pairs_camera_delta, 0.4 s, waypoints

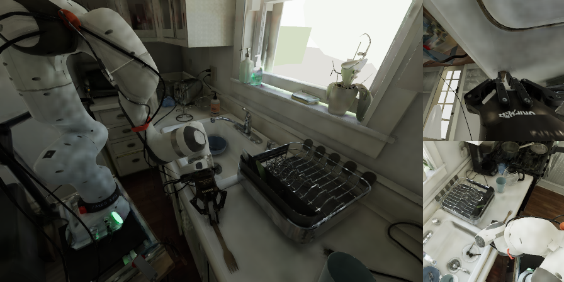R 7 268 575, 23 95 -20, 95 -17 25, 16. Camera 553, 0 -84 -54

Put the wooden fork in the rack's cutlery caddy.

position x=+49 y=-133 z=-58 rotation rx=+15.5 ry=-15.0 rz=-0.5 grip=-16
